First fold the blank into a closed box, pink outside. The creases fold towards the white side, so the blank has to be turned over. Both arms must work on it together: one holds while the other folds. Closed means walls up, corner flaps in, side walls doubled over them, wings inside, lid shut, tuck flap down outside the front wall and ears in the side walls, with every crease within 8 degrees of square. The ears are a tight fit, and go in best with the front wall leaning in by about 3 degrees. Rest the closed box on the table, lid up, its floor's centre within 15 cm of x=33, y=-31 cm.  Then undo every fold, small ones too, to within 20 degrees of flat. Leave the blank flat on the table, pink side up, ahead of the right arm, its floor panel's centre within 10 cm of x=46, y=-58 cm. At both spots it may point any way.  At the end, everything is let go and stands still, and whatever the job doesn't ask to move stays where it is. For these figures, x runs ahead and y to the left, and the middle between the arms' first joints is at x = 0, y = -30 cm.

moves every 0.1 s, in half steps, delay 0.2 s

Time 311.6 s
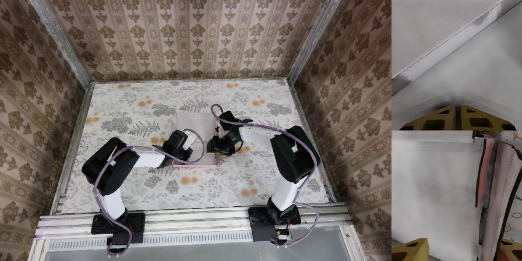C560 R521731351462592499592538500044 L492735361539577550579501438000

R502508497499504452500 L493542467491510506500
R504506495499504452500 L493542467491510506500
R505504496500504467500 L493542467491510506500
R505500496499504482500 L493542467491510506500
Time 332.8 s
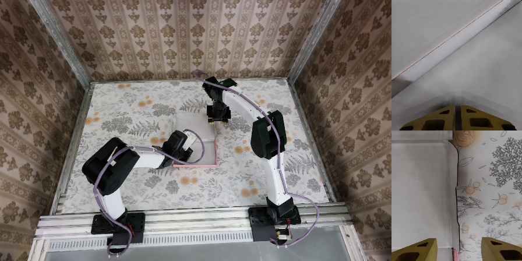C560 R526717381502600504600498499031 L492735361539576551578502437000

R486516479494500508500 L491542466487508508500
R484522488497500508500 L491542466487508508500
R483528492498500509500 L491542466487508508500
R483534492500500507500 L491542466487508508500
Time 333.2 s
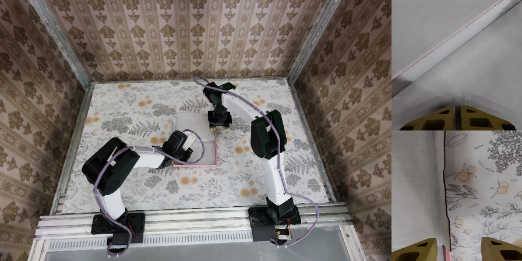C560 R527720378503600500600497499031 L492735361539576551578502437000

R483528492500502507500 L491542466487508508500
R483526492500502507500 L491542466487508508500
R482526494500500507500 L491542466487508508500
R483528492498500506500 L491542466487508508500
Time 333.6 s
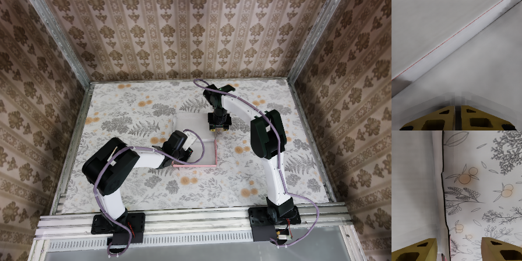C560 R527723378503600500600497499031 L492735361539576551578502437000

R483530492497500508500 L491542466487508508500
R483534490497500508500 L491540466487508508500
R484534488495500506500 L491540466487508508500
R486530489496502505500 L491542466487508508500
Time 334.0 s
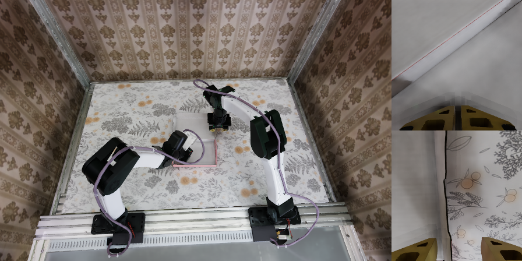C560 R527725378502600501600498499031 L492735361539576551578502437000

R484522491498502506500 L491542466487508508500
R486522489496500505500 L491542466487508508500
R485522486495500506500 L491542466487508508500
R485520486495500506500 L491542466487508508500
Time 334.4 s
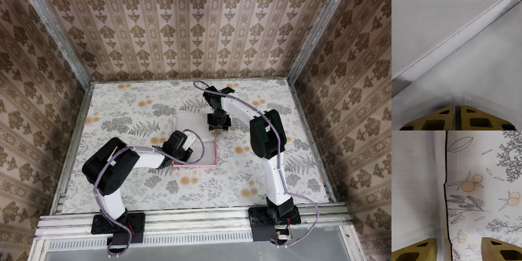C560 R527726378502600501600498499031 L492735361539576551578502437000

R487518488496500505500 L491542466487508508500
R488510493 L491542466487508508500
R491504498 L491542466487508508500
R496502499 L491542466487508508500
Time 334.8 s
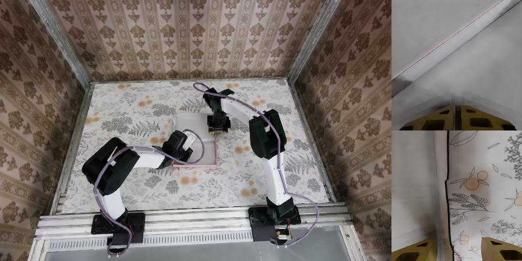C560 R526728377500600500600500500031 L492735361539576551578502437000

L491542466487508508500
L491542466487508508500
L491542466487508508500
L491542466487508508500
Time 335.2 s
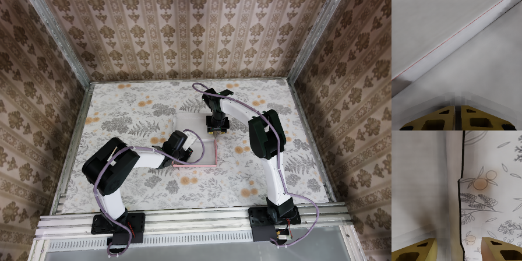C560 R525728377499600500600501499031 L492735361539576551578502437000

L491542466487508508500
L491542466487508508500
L491542466487508508500
R501500498498500496500 L491542466487508508500
R498500499499500494500 L491542466487508508500
R498500499499500494500 L491542466487508508500
R497494500500500493493 L491542466487508508500
R497494500500500490493 L491542466487508508500
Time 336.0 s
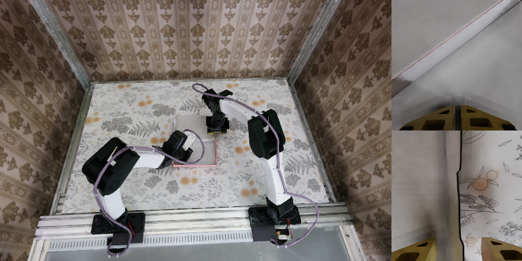C560 R525729377500600499600500499031 L492735361539576551578502437000

R497494500500500490491 L491542466487508508500
R502494501500500490495 L491542466487508508500
R503494500500500490492 L491542466487508508500
R504494501500500487495 L491542466487508508500
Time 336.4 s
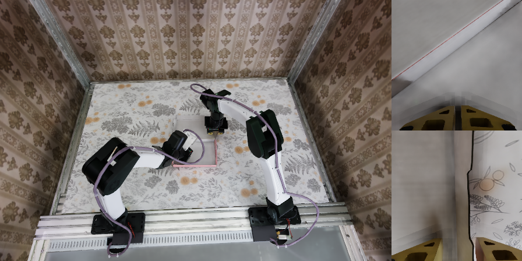C560 R523729377501600499600499499020 L492735361539576551578502437000

R506494499500500487492 L491542466487508508500
R507494500500500487495 L491542466487508508500
R508494499501500488495 L491542466487508508500
R511494498500500490500 L491542466487508508500
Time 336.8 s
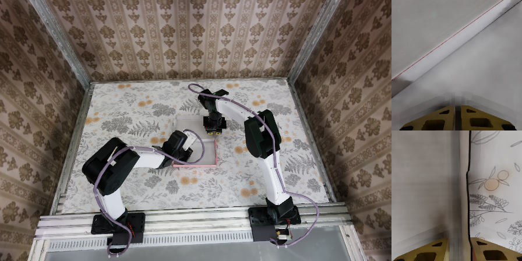C560 R522729377503600499600497499010 L492735361539576551578502437000

R513494500500500490500 L491540466487508508500
R510494500500500493500 L491542466487508508500
R508494499 L491542466487508508500
R504494498 L491542466487508508500
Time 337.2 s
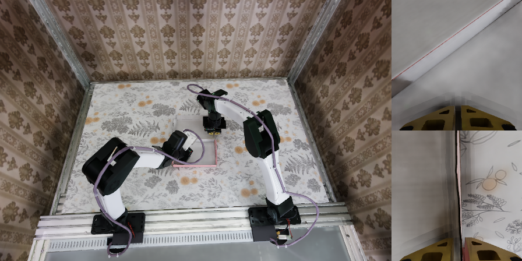C560 R523729377507600499600493499006 L492735361539576551578502437000

R500494500501498498494 L491542466487508508500
R500494500500500500494 L491542466487508508500
R502496501 L491542466487508508500
R502496501 L489542464487508508500
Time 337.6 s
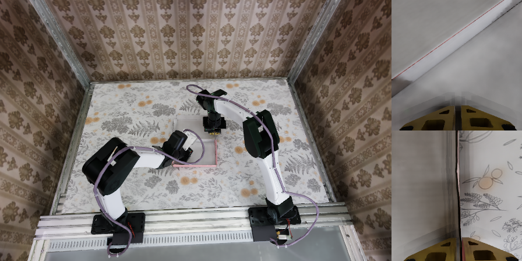C560 R523729377508600499600492499001 L493735361540576551578501437000

R502496501 L489542464487508508500
R502496501 L489542464487508508500
R500496500 L489542464487508508500
R499496502 L488542466487508508500
R497496500 L488542466487508508500
R497496500 L488542466487508508500
R497496500 L488542466487508508500
R497498500 L488542466487508508500
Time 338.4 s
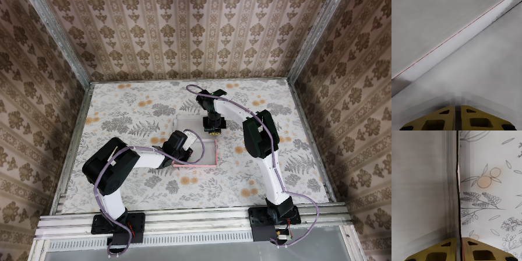C560 R524729377509600499600491499001 L493735361540576551578501437000

R497498500 L488542466487508508500
R497498500 L488542466487508508500
R497498500 L488542466487508508500
L488542466487508508500
R497498500 L488542466487508508500
L488542466487508508500
L488542466487508508500
L488542466487508508500
L488542466487508508500
L488542466487508508500
L488542466487508508500
L488542466487508508500
R499498502500500500517 L488542466487508508500
R499498502500500500517 L488542466487508508500
R499498502502500501513 L488542466487508508500
L488542466487508508500
R503504500 L488542466487508508500
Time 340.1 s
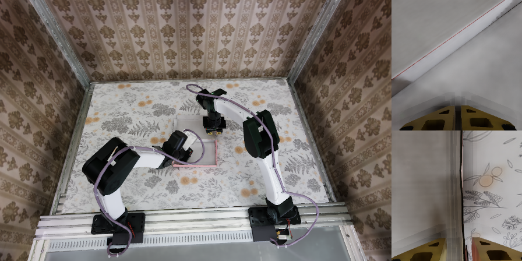C560 R523728377508600499600492499017 L493735361540576551578501437000

R501504498 L488542466487508508500
R501504498 L488542466487508508500
R501504498 L488542466487508508500
R503504500 L488542466487508508500
L488542466487508508500
R498480503503498502500 L488542466487508508500
R496460505502500507500 L488542466487508508500
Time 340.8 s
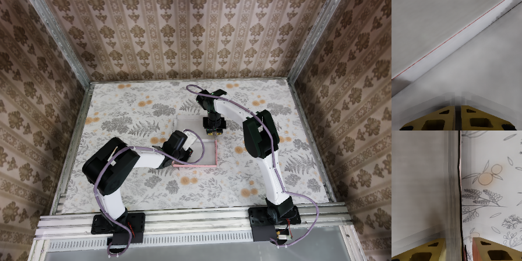C560 R523729376508600498600492499017 L493735361540576551578501437000

R496442505503500510500 L488542466487508508500
R496426505502500511500 L488542466487508508500
R498430506503498510500 L488542466487508508500
R500446503502498507500 L488542466487508508500
R504466498 L488542466487508508500
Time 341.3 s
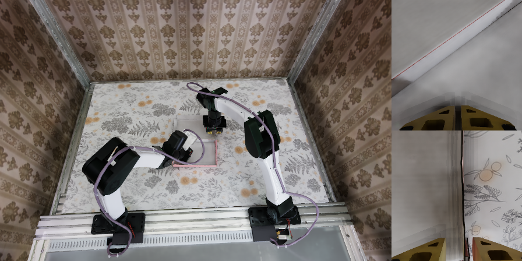C560 R522724377505600499600495498017 L493735361540576551578501437000

R505478496 L488542466487508508500
R504480498 L488542466487508508500
R504480498 L488542466487508508500
R503480500 L488542466487508508500
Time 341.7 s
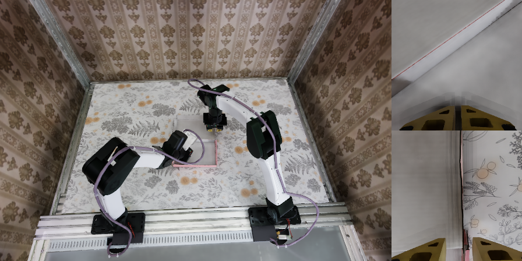C560 R523722377504600499600496498017 L493735361540576551578501437000

R500482503 L488542466487508508500
R499486504 L488542466487508508500
R499494502 L488542466487508508500
L488542466487508508500
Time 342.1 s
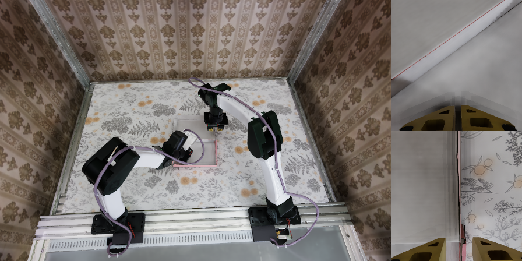C560 R523719377503600499600497499017 L493735361540576551578501437000

L488542466487508508500
L488542466487508508500
L488542466487508508500
L488542466487508508500
L488542466487508508500
L488542466487508508500
L488542466487508508500
R501522498500502497500 L488542466487508508500
R501540498499502494500 L488542466487508508500
R502558497499502492500 L488542466487508508500
R501570498500500490500 L488542466487508508500
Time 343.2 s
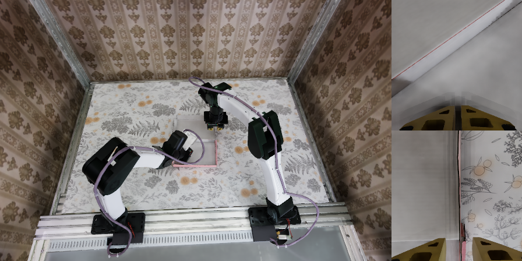C560 R523720376504600499600496500017 L493735361540576551578501437000

R500560503502502491500 L488542466487508508500
R501548508502502491500 L488542466487508508500
R500540507503502492500 L488542466487508508500
R501540506502502491500 L488542466487508508500
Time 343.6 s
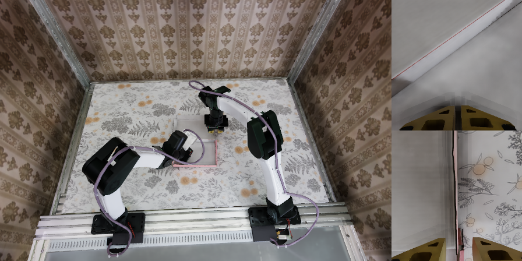C560 R524723376504600498600496500017 L493735361540576551578501437000

R502540504502502491500 L488542466487508508500
R502538501499502492500 L488542466487508508500
R501536498499502492482 L488542466487508508500
R500530497498502493482 L488542466487508508500
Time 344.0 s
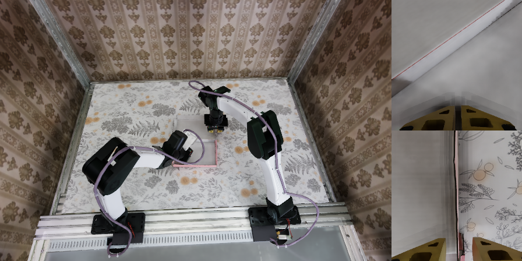C560 R524725377505600500600495499017 L493735361540576551578501437000

R501518498498502496495 L488542466487508508500
R501516498 L488542466486508509500
R501516498 L488542466487508508500
R501516498 L488542466487508508500
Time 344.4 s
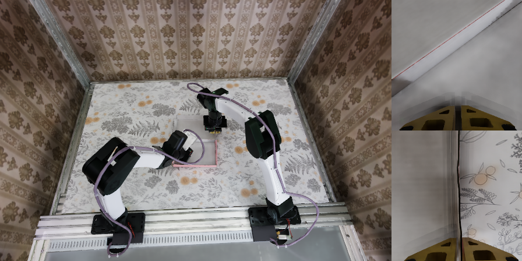C560 R524726377507600500600493500002 L493735361540576551578501437000

R501516498 L493516480488508509500
R501516498 L496488495488508509500
R502516497 L498478499488508509500
R501516498 L492452497490508507500
R501516498 L492422497494506501500
R501516498 L494422501500506497500
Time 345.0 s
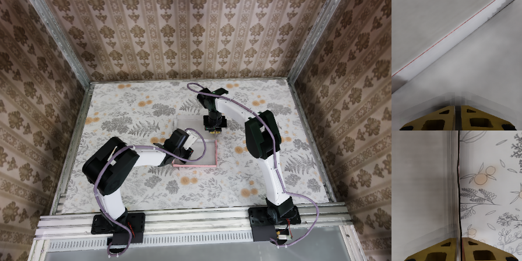C560 R524726377507600500600493499002 L492735360537581545576501436000

R501516498 L498398506506504492500
R501516498 L498390509509504492500
R501516498 L500406507507504490500
R501516498 L498422519500494490500
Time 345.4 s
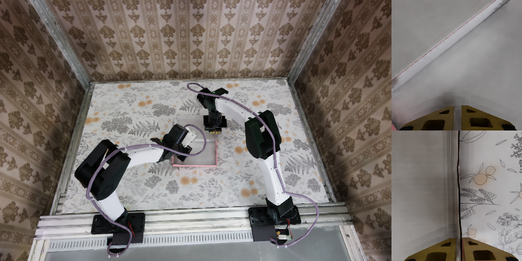C560 R524726377507600500600493499002 L490727359534584542576501435000

R501516498 L495444524490482493500
R501516498 L489454527483472492500
R501516498 L488462529479464492500
R501516498 L482478524474460495514
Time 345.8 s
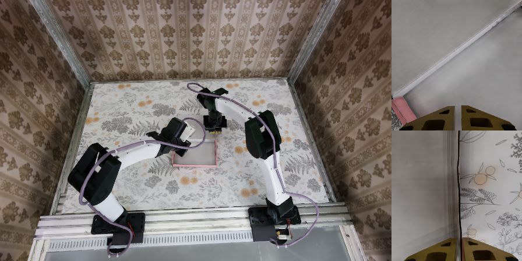C560 R524726377507600500600493499002 L489718362533584542580498440000

R502516497 L479486522470458497508
R501516498 L477486520470458497507
R501516498 L476482522471456495500
R501516498 L476482519471456495507
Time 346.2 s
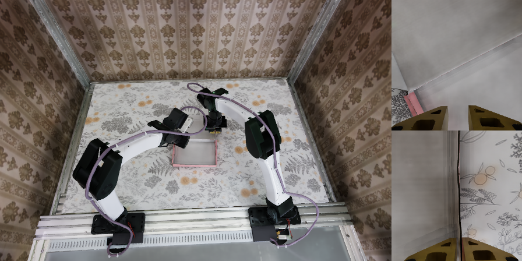C560 R524726377507600500600493499002 L487716365526590536590491457008

R501516498 L477484518470456497505
R502516497 L478484516470458497508
R502516497 L478486516470458497506
R501516498 L472490534472466504508
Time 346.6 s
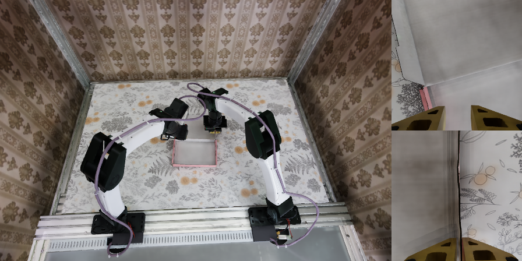C560 R524726377507600500600493499002 L484715370519594528597487478017

R501516498 L472494547477476510505
R501516498 L473498552482486514500
R502516497 L477500528486492512500
R502516497 L477498518488496513506
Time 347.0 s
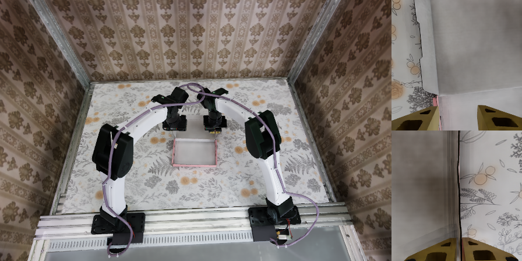C560 R524726377507600500600493499002 L482714377513597521599488492024

R501516498 L476496519490496513506
R502516497 L478494529493496512500
R502516497 L475496526494496511500
R502516497 L476498519494498511500
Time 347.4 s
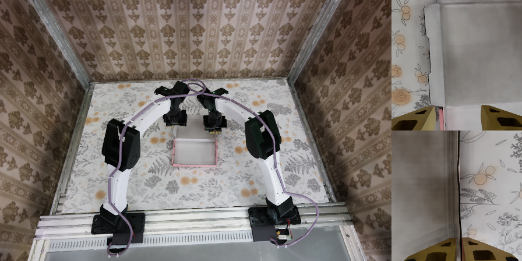C560 R524726377507600500600493499002 L481714382509598516600492495030

R502516497 L476498515494500511500
R502516497 L480496517496500509500
R502516497 L480496517496500509500
R502516497 L480496517496500509500
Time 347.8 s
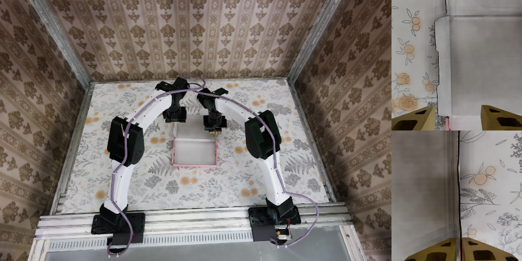C560 R524726377507600500600493499002 L479715386505599513600496497030

R502516497 L482498511497502508500
R502516497 L482498504497502508500
R502516497 L484498501498502506500
R502516497 L486496502
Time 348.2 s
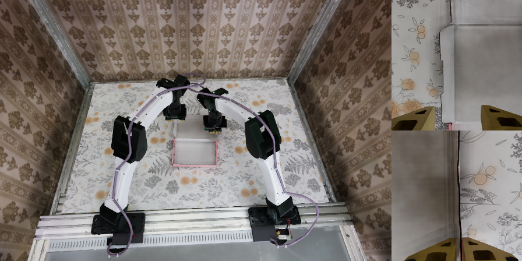C560 R524726377507600500600493499002 L478715388502599512600498498030

R502516497 L489496504
R502516497 L489496504
R501514498 L491496506
R502516497 L492498504
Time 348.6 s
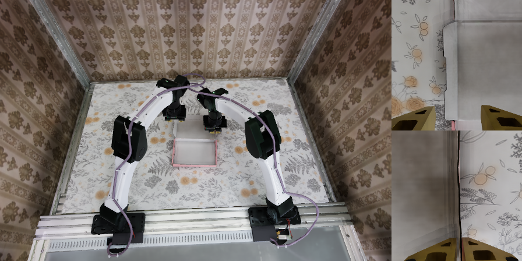C560 R524726377507600500600493499002 L478714387501599511600499497030

R502516497 L496500502
R502516497
R502516497
R502516497
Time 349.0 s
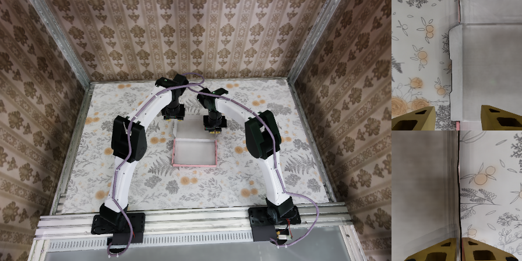C560 R524726377507600500600493499002 L476714388500599512600500497030

R502516497
R502516497
R502516497
R502516497
R502516497
R502516497
R501508498
R500502500
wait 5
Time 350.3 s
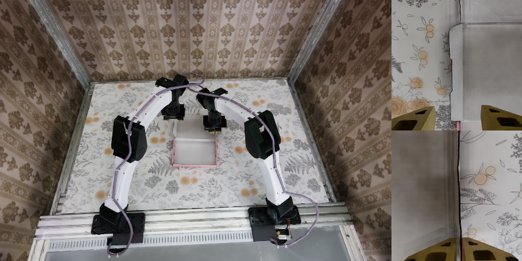C560 R524726377508600500600492499002 L476714388500599511600500497030

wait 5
L500514517498502489500
L500530533495504476500
L501542548494506465500
L502548557494508458500
L512530544498508466500
L522510527502510474500
L528510513504510481500
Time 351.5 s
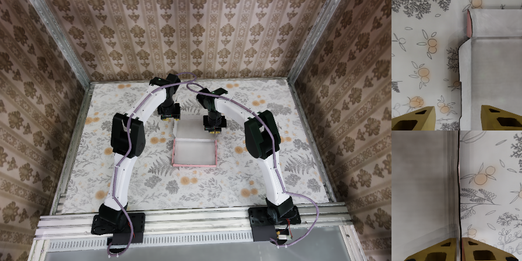C560 R524726377508600500600492499002 L473722393511599506599489498030

L528524509506508482500
L525542507505506484500
L519550502504506485500
L518534506505506486500
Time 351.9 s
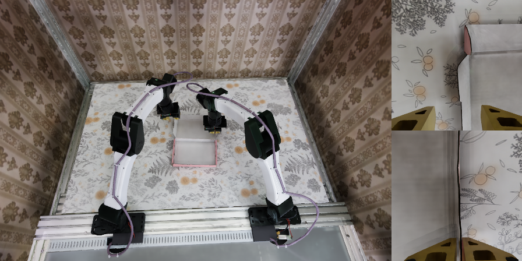C560 R524726377508600500600492499002 L473727395518598505598482497030

L518514509507506488500
L517502508506504489500
L520502503504504495500
L526502499503502500500
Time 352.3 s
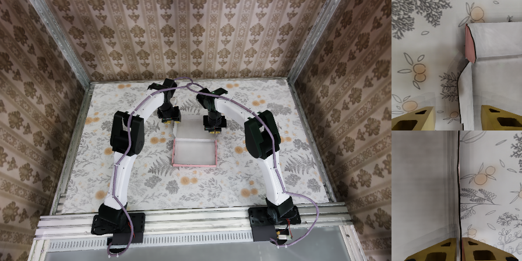C560 R524726377508600500600492499002 L475730396520598506598480496030

L527504501502502504500
L532504501502502507500
L526504499501500506500
L512506494498496516500
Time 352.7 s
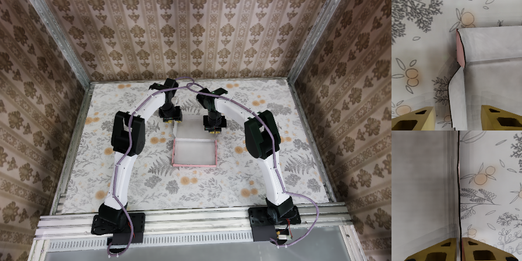C560 R524726377508600500600492499002 L477730397520598508598480494030

L505510494497494528500
L498510493497494533500
L491512486496494535500
L480512480496492535500
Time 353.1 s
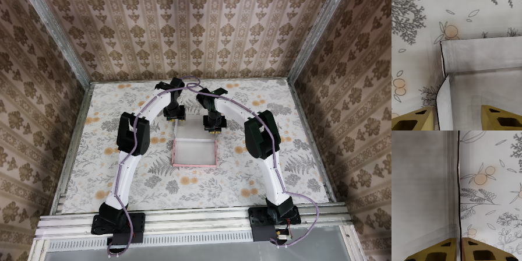C560 R524726377508600500600492499002 L480730398513599510599488493030

L474510485496492535500
L477508488497492528494
L483506490497494518494
L488506486494496511500
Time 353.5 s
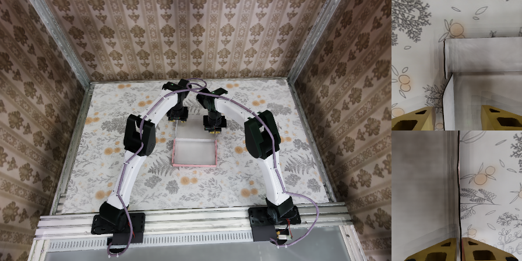C560 R524726377508600500600492499002 L479731398497599510600504495028

L491504488497496508500
L494504491496496505500
L497506490496496505500
L497504490
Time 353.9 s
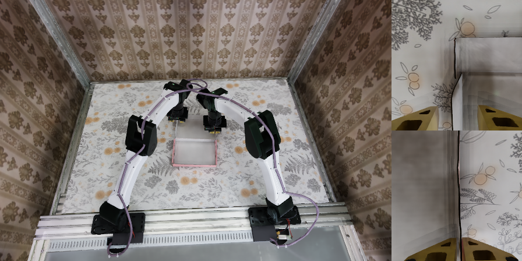C560 R524726377508600500600492499002 L477731398493599510600507496025

L500504493
L502502497
hold
hold
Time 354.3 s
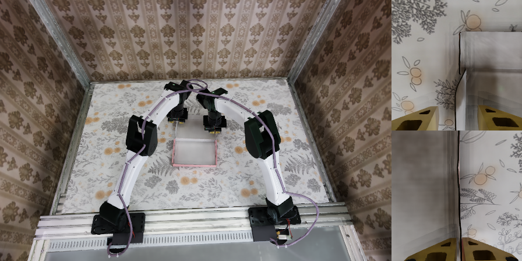C560 R524726377508600500600492499002 L477732396491599508600509497025

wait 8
L503500500
L507500500500500503500
L507498500
L506500499
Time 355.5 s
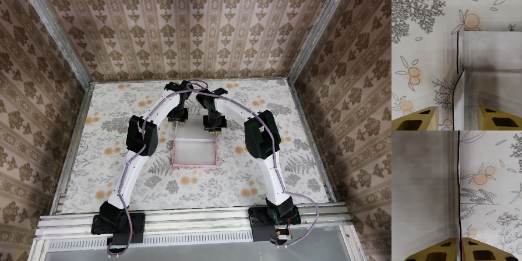C560 R524726377508600500600492499001 L477732397491599508600509497025

L500500493
L496500495
L497500498
L497500498
